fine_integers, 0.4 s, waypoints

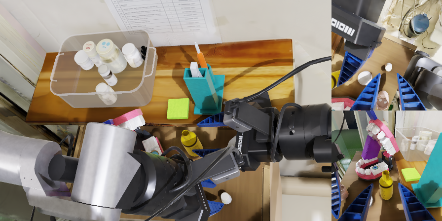R 423 -29 36, 6 95 -30, 100 -7 -1, 50. L 318 -56 25, 17 -34 -93, -89 -45 0, 33. Camera 151 -195 717, 42 31 -85, 14 -95 -28
42287,-2916,3636,-14900,-13898,-10824,4960,31786,-5555,2473,24640,-15216,4797,3348

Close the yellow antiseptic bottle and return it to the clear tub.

42485,-435,1687,-14898,-13885,-10839,5030,32573,-6868,-1247,24650,-15243,4800,3380
